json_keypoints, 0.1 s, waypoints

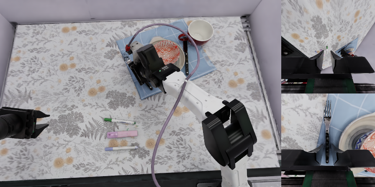R 472 -18 21, 50 37 -78, 59 -81 -1, 30. L 260 299 173, 33 0 -94, 93 -15 33, 26. Camera 146 1 746, 32 -2 -95, -4 -100 0
{"right": {"points": [411.8, -62.0, 114.6, 457.4, 2.5, 20.9, 486.8, -38.3, 20.6]}, "left": {"points": [220.2, 298.4, 286.7, 281.1, 295.3, 180.8, 238.3, 302.0, 165.9]}}

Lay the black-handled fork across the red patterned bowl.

{"right": {"points": [412.8, -59.7, 113.4, 460.0, 4.6, 20.5, 488.8, -35.9, 20.3]}, "left": {"points": [220.6, 298.7, 287.2, 282.0, 295.3, 181.6, 238.6, 302.3, 166.4]}}
